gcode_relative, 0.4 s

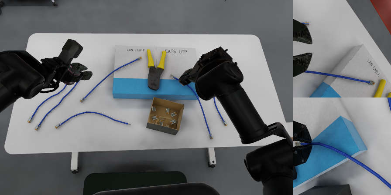R 559 -187 75, 23 35 -91, -85 52 -1, 4. L 594 212 79, 52 -33 -79, -65 -75 -12, 20. Camera 131 20 862, 40 -7 -92, -2 -100 6

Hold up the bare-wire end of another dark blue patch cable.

T1 G91 G1 X0.0 Y0.0 Z0.0 A0.0 B0.0 C0.0 S0.0
T2 G91 G1 X-0.2 Y22.2 Z-16.5 A-1.3 B3.7 C3.3 S20.8
